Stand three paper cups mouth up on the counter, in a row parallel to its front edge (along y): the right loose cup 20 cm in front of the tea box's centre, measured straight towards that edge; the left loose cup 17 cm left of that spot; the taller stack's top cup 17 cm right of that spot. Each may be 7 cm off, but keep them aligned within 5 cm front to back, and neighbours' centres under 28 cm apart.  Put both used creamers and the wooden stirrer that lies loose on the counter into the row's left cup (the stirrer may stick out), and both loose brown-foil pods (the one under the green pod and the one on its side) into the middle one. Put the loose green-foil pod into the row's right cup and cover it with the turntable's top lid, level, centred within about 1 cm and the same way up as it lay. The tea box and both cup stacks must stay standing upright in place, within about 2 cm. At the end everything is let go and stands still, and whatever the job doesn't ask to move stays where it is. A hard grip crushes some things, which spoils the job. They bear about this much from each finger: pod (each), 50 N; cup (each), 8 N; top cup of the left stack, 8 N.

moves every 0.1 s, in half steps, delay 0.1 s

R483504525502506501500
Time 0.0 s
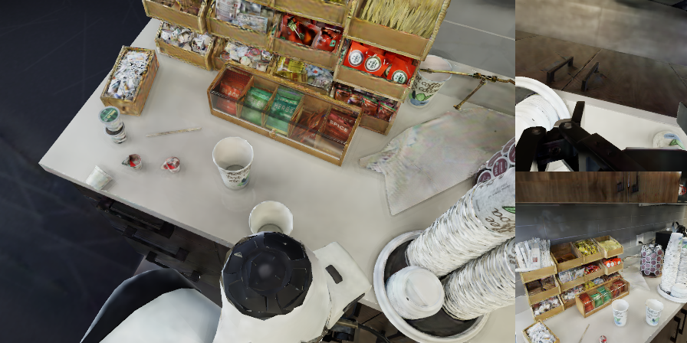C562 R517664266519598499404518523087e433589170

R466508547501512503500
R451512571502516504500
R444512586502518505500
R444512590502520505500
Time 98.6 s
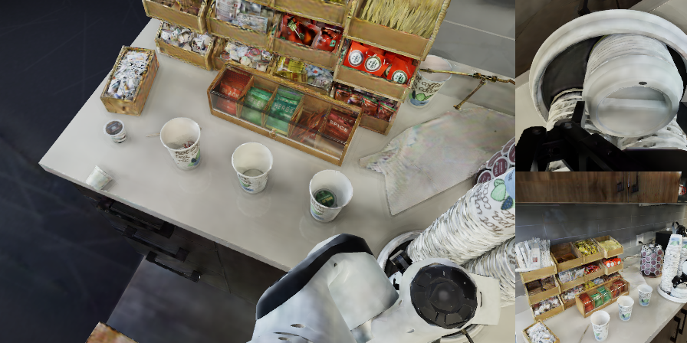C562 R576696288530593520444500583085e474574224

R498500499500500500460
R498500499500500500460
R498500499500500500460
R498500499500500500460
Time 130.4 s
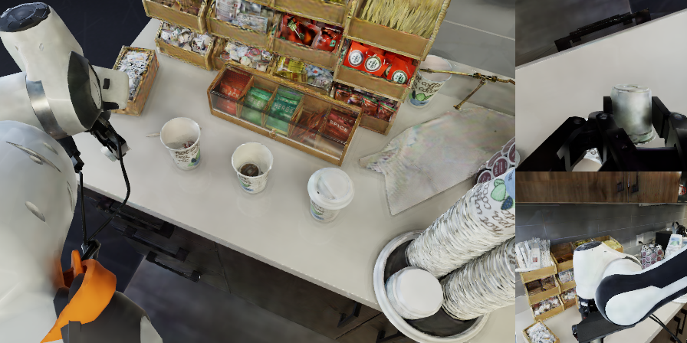C562 R427679355501600502426499568040e456577242

R586464478495508504490
R586466478495508504490
R586468478495508504490
R586472478495506504490
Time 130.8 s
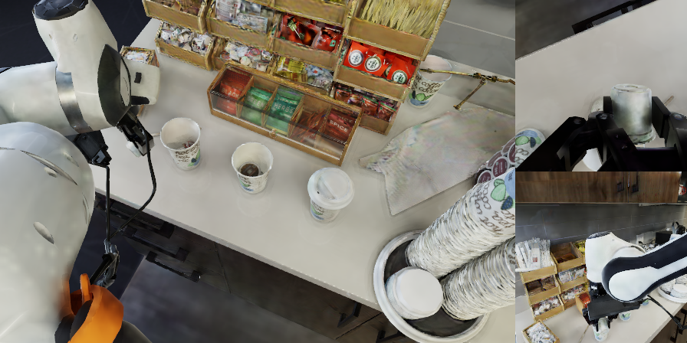C562 R439676355501600502430499571040e457576239

R586474478495506504490
R585478479495508504490
R585482479495508504490
R585486479494508506490
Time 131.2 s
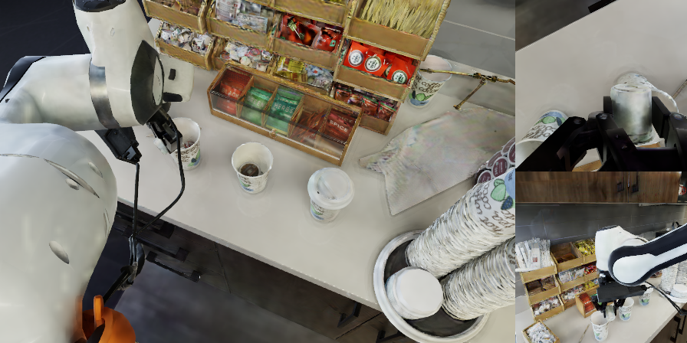C562 R454673355501600501434500576040e459575237

R584488481496506507490
R583492483496506507490
R583494483496506507490
R581496486497506505490
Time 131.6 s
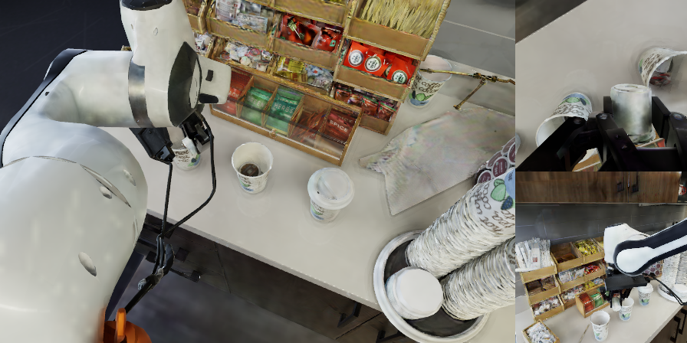C562 R470673354502600501440500580040e461575237

R580500488497508505490
R552500490496504507490
R547502494496502507490
R542506499498502508490
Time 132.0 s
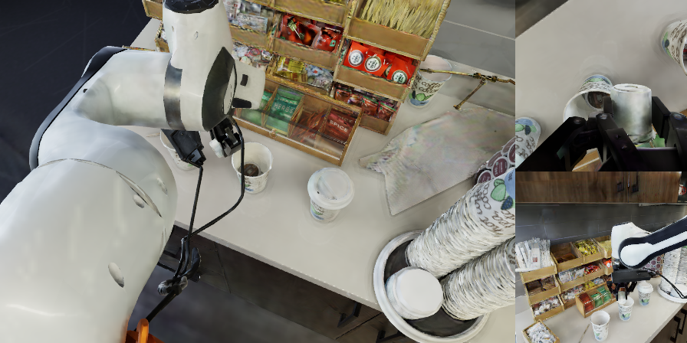C562 R481673352502600501444500583040e463575236

R543506501499502506490
R532504504499500506490
R528502507499498506490
R524502511499498506490
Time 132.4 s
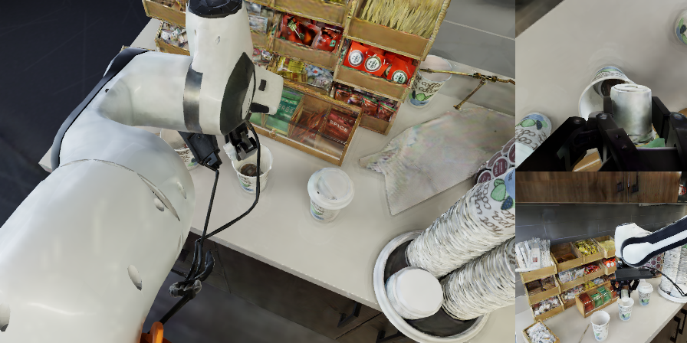C562 R488674351502600500446501584040e464575237

R524500511501498507490
R523500513502498505490
R521500512
R518500513500498504490
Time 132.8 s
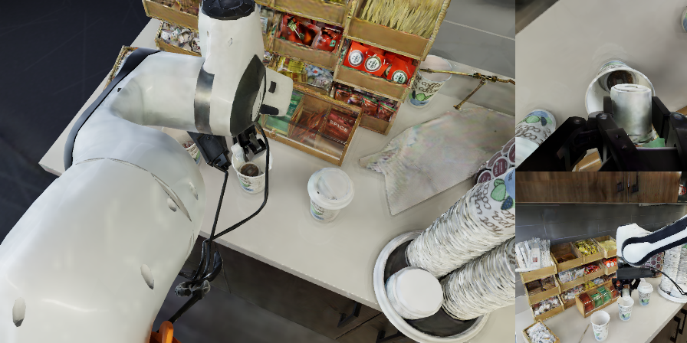C562 R492675351501600500447501585040e465575238

R518500513
R520500514
R516498512
R512498511500496504490
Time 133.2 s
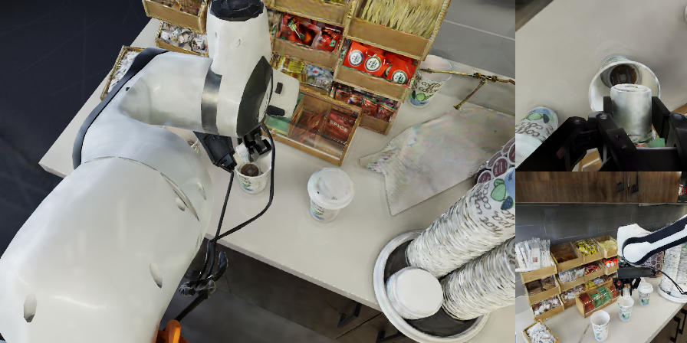C562 R494676351501600500448501586040e466576238

R506496510500496504490
R503496511500496504490
R501496510500496504490
R501496510500496504490
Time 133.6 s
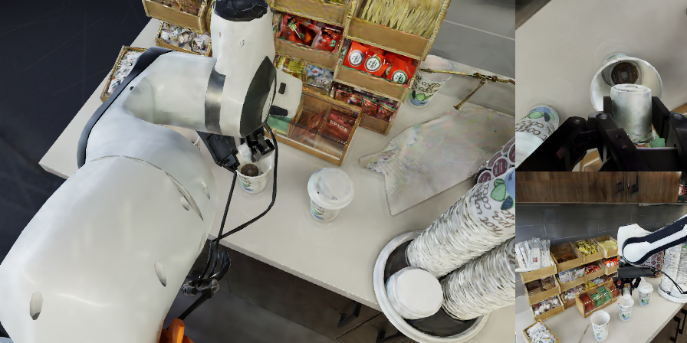C562 R494676351501600500448501586040e466576238

R501496507
R497498505
R495498502
R494498499
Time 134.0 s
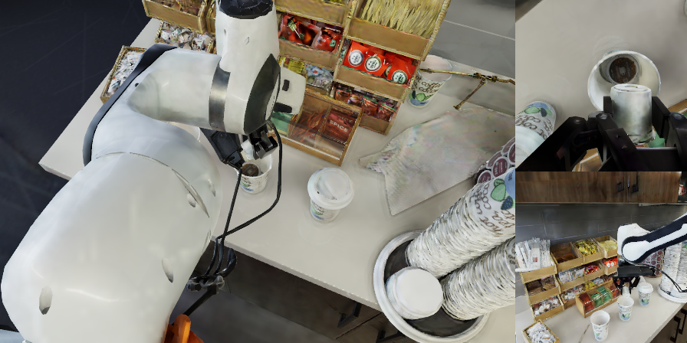C562 R495675353500600500447500585040e467576239

R495498497
R495498497
hold
hold
